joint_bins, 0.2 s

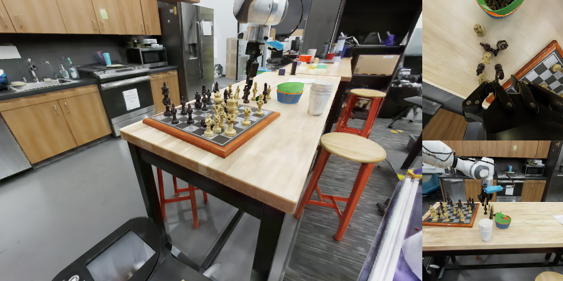R joints -9 37 -22 -77 20 112 -82, 671 -282 97, 4 8 -100, -74 67 2, 40. Camera 156 423 273, 65 -58 -49, -68 -74 -2

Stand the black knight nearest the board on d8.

127 131 130 126 128 132 128 140
